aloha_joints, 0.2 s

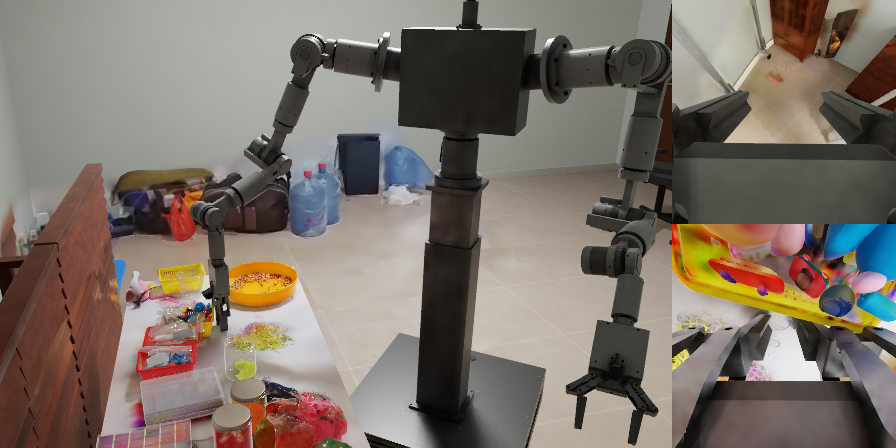R joints 90 -74 -61 -59 24 69 17, 387 -616 14, 1 0 -100, -62 -78 -1, 30. L joints 77 97 -97 -81 11 45 -16, 699 463 223, 74 -1 -67, -2 -100 0, 74. Torso joints 147. Base. Camera 1671 421 930, -84 -42 -34, -45 89 0
[1.348, 1.686, -1.696, -1.416, 0.201, 0.779, -0.277, 1.00, 1.568, -1.294, -1.060, -1.022, 0.419, 1.211, 0.295, 0.40, 0.147, 0.000, 0.000, 0.000]

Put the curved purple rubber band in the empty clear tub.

[1.348, 1.686, -1.696, -1.416, 0.201, 0.779, -0.277, 1.00, 1.575, -1.290, -1.060, -1.024, 0.417, 1.226, 0.297, 0.03, 0.147, 0.000, 0.000, 0.000]
